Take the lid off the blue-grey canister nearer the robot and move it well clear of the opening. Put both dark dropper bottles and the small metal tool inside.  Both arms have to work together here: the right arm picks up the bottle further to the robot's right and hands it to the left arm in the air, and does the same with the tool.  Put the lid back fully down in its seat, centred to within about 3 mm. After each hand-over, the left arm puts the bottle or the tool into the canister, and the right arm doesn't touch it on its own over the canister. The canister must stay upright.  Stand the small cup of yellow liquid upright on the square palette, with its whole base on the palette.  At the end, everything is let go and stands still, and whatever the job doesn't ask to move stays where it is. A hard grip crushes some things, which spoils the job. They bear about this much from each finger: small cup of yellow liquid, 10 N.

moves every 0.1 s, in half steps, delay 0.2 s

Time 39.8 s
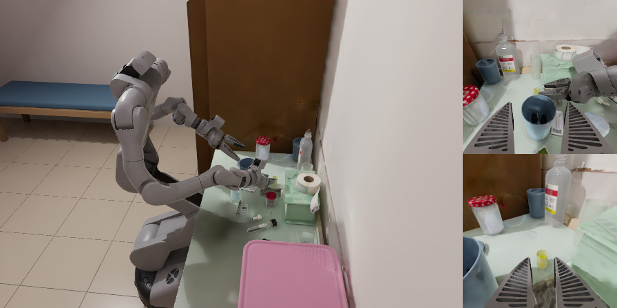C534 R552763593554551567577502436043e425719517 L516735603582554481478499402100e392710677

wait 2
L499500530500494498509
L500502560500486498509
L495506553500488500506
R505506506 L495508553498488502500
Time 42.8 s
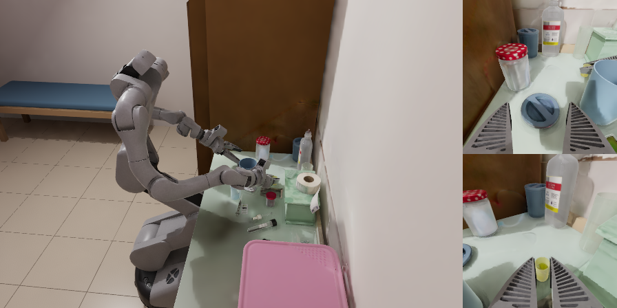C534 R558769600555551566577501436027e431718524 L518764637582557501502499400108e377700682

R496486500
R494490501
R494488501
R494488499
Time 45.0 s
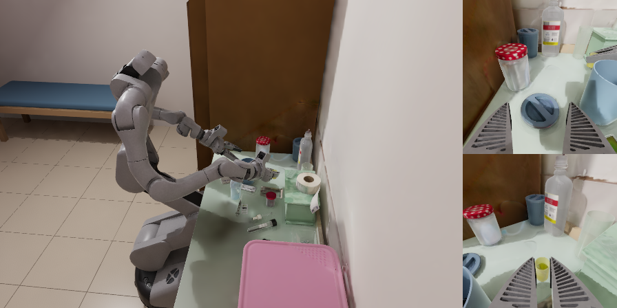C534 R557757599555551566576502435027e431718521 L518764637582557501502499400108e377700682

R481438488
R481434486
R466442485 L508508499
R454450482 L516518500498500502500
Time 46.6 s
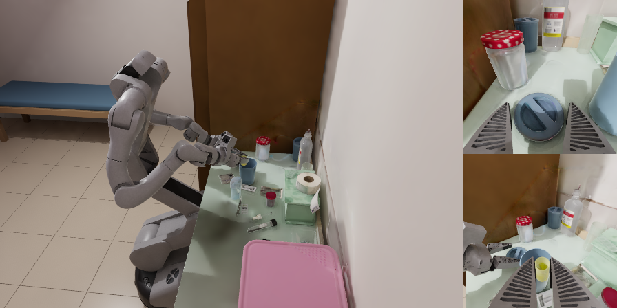C534 R517734593555551567577502436027e401718512 L525774636581559501503498400108e385706679

R441512538 L502498502502500500482
R447524537 L500500502500500502483
R453534537 L498500504500500502483
R459536534 L498502504500500500483
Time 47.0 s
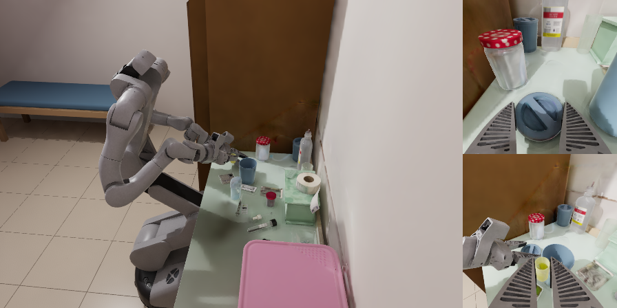C534 R504736601554551566576502436027e390717514 L526774636581558501502498400091e385706679

R472548527 L498488504
R486560521 L498474502
R491558515 L500470502
R495540511 L500478502
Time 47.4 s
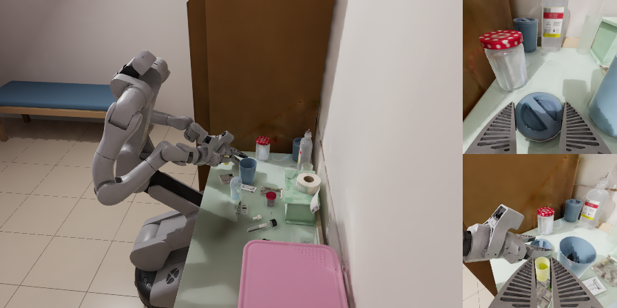C534 R497745607554551567576502436027e380714514 L526773636581559501502498400090e385706679

R499532508 L500482502
R501528506 L500482502
R502524504 L500484502500500498490
R502520504 L500486502
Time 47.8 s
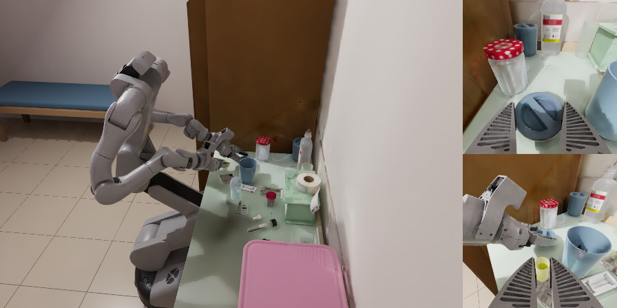C534 R496753610554551567576503436027e377713514 L526768636581559501502498400090e384706679

R502516504 L500488502
R502512502 L502488502
R504510502 L500490504
R504510502 L500490504
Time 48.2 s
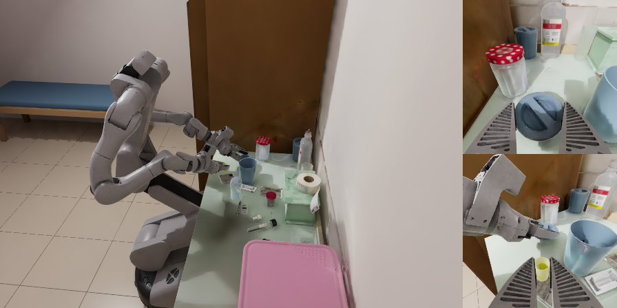C534 R495758611554551566576503436027e377713515 L526766636582558501502498400090e384706679

R504508504 L500492502
R504508504 L500492502
R504504502 L500494502
R506500499 L500496502
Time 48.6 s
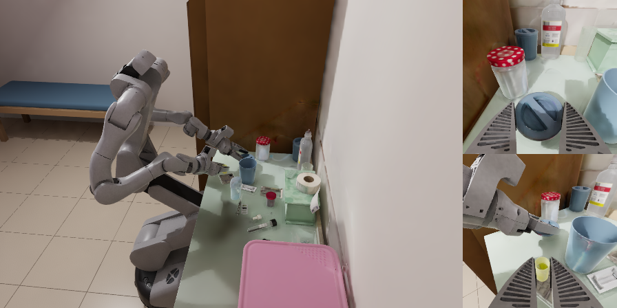C534 R495760611554552566576503436027e376713515 L526765636582558501502498400090e384706679

R504498502
R504498502
R504496500
R506496499
R504498500
hold
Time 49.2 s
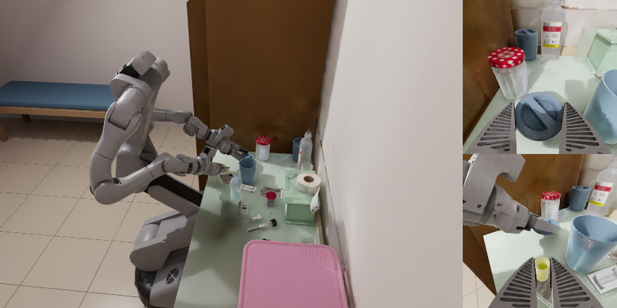C534 R495761611554551566576502436027e376713515 L526764636582558501502498400090e384706679

hold
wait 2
R500518500
R500538500
R500538500
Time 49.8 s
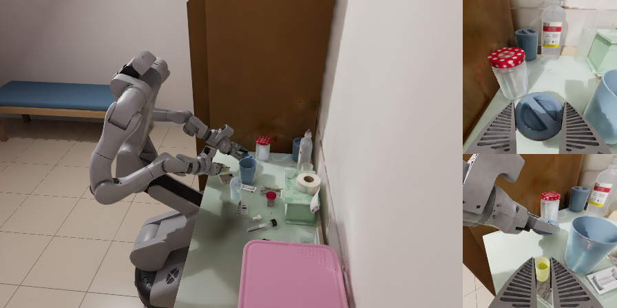C534 R496761611555551566576502435027e376713515 L526764636582558501502498400090e384706679

R498528500
R500520500
R500516500
R500508500500500500517
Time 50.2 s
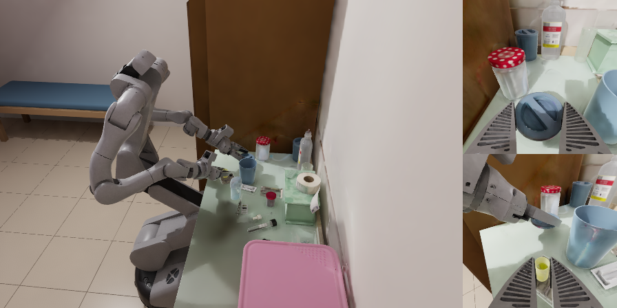C534 R496767611555551566576502435027e376713515 L526764636582558501502498400090e384706679

R500502500500500500517
R500500500500500500509
hold
hold
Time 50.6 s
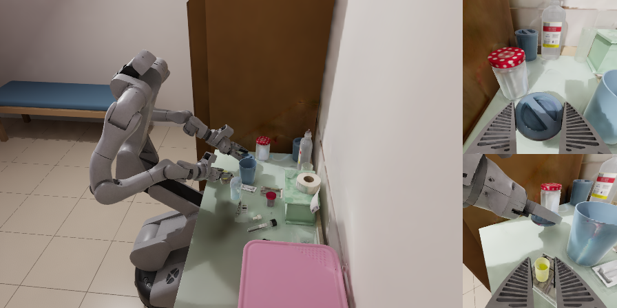C534 R496769611555551566576502435042e376712515 L526764636582558501502498400090e384705680

hold
R486472483 L502466498502502496490
R473442466 L502432496501504494490
R453430450 L503408492499508492490
R440428442 L503398488499510492490
R439436432 L504406459499514494490
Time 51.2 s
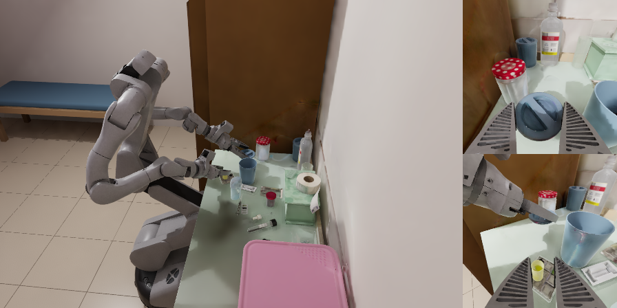C534 R494760606556550566576500435043e372709512 L526755636583555500500498400090e384705680

R439444426 L508418435501516494490
R450458441 L513448426501516494490
R456472458 L513476422500514496490
R468476461 L509490429500514496490
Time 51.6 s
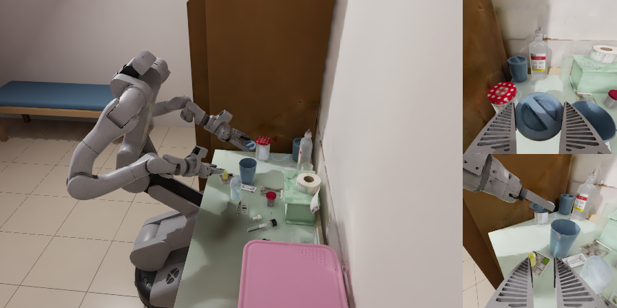C534 R487747590556551565576500434043e362699504 L527738627585552492491499400090e387706681

R476486482 L509498431500512496490
R486496501 L509504429500512498490e539522484
R492498505 L510502437500510498490
R496498504 L503516449502506498490
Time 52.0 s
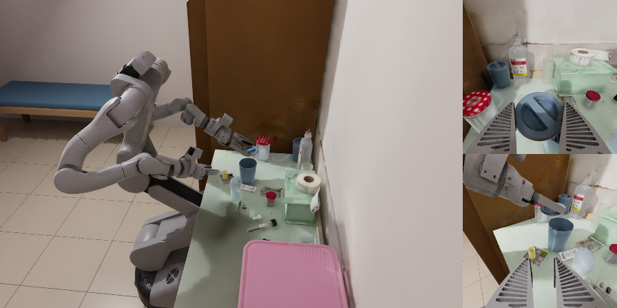C534 R482743583555551565576501435043e356692502 L528737612585551483482498402090e394710680

R496498504 L496532454
R496498504 L494534475
R498498502 L493530493
L492522499
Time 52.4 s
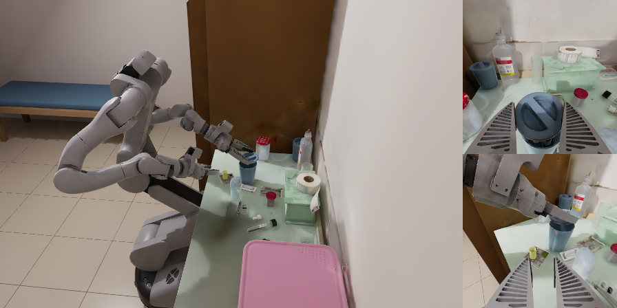C534 R482743583555551566576501435043e356692502 L528741602584550480478499402090e398713677

L489516495
L492510497
L494510497500502502490
L496510496501502510490
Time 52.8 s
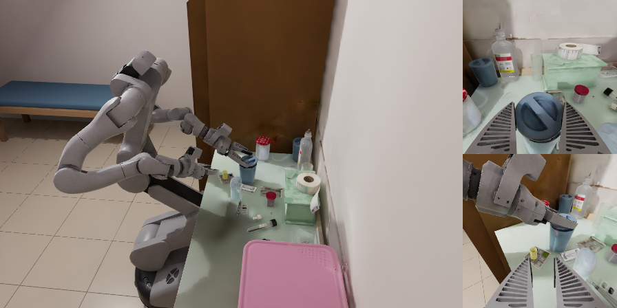C534 R482743583555551566576502435043e356692502 L527744602585550481479499402090e398712678

L498512498504500516490
L502506498503500514490
L504506496501500510490
L502506496501500506520
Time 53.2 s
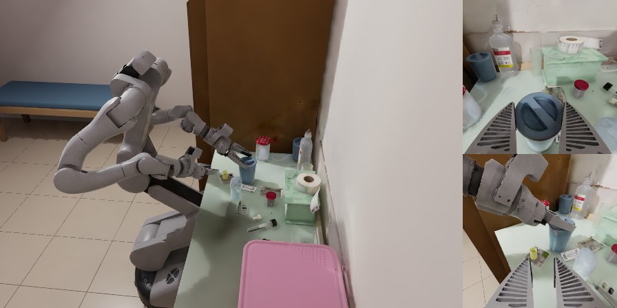C534 R482743583555551566576502435043e356692502 L526746602581556481478499402090e399714675

L500504498500502502520
L498504498500502500517
hold
hold
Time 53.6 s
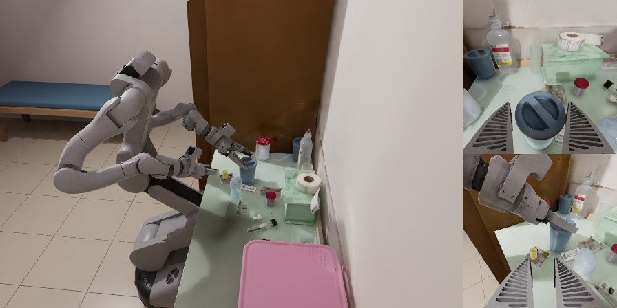C534 R482743583555551566576502435043e356692502 L526747602579559482478499402106e401716671

hold
hold
L486476501
L476456504500500496500
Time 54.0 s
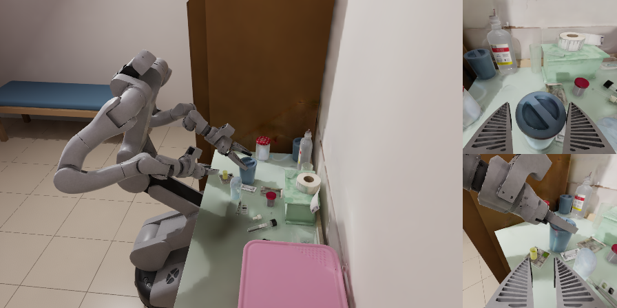C534 R482743583555551566576502435043e356692502 L526747602579559481478499402108e400715672

L476452504
L484474504
L484480504500500498500
L480480504500500496500
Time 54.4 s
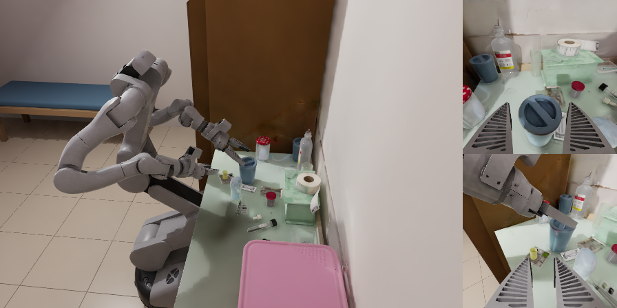C534 R482743583555551566576502435043e356692502 L522740602580557481478499402108e398715672

L480480504500500496500
L484484506500500496500
L486486505
Re503496490 L488488503
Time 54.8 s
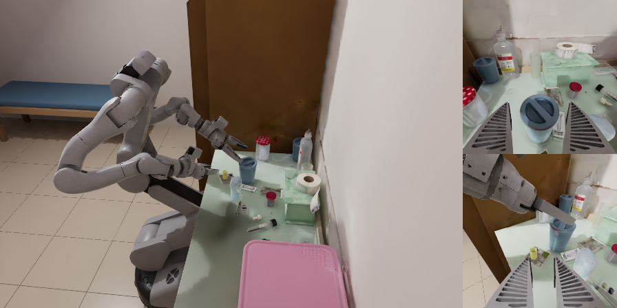C534 R482743583555551566576502435043e356692501 L519736603581555481478499403108e395713674

Re503496490 L492488503500498498500
L492490503e493490515
L492490503498500498500e492490517
L492490503
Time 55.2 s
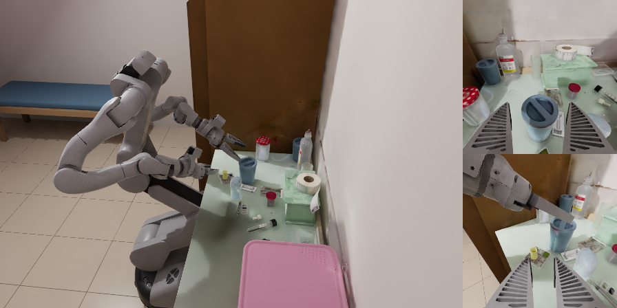C534 R481743584555551566576502436043e356692501 L517734603582554481478499402108e393712675

L494494505
L500496504
L502496504
L502496504
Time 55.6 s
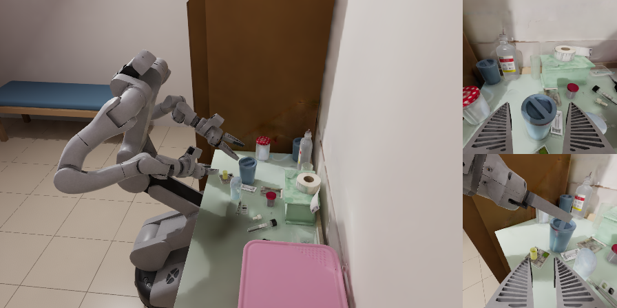C534 R482743583555551566576502435043e356692501 L515733603582554480478498403108e392710677

L502496504
L502496504
L502498502
L500498502
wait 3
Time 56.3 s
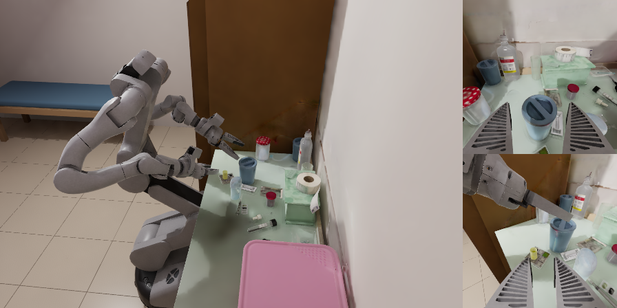C534 R482743583555551566576502435043e356692500 L516733603582554480478498403108e392710677

hold
hold
hold
hold
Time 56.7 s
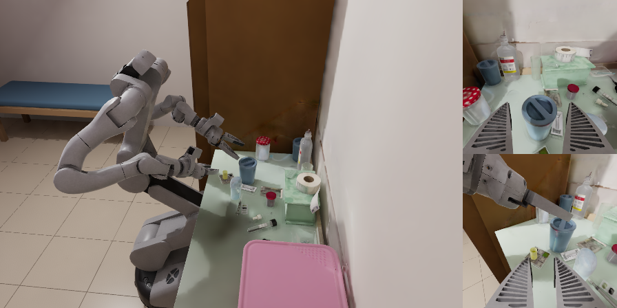C534 R482743583555551566576502435043e356692500 L516733603582554480478498403108e392710677

hold
hold
hold
hold
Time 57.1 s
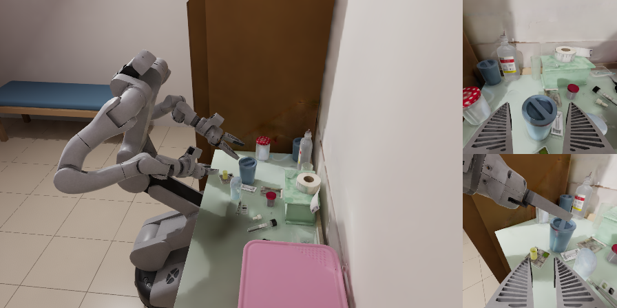C534 R482743583555551566576502435043e356692500 L516733603582554480478498403108e392710677

hold
hold
hold
hold
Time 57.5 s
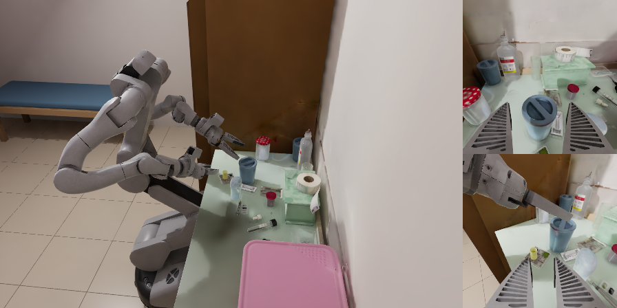C534 R482743583555551566576502435043e356692500 L516733603582554480478498403108e392710677

done
